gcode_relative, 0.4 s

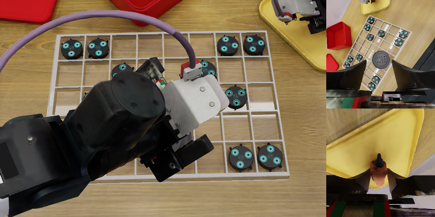R 544 -328 26, 22 12 -97, 92 29 25, 50. L 228 1 171, 57 -59 -57, -80 -54 -24, 85. Camera -1 -3 698, 43 3 -90, 3 -100 -2

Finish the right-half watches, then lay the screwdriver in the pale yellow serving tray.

T1 G91 G1 X-1.3 Y-1.2 Z2.9 A-0.3 B0.8 C0.1 S67.9
T2 G91 G1 X0.0 Y0.0 Z0.0 A0.0 B0.0 C0.0 S85.0
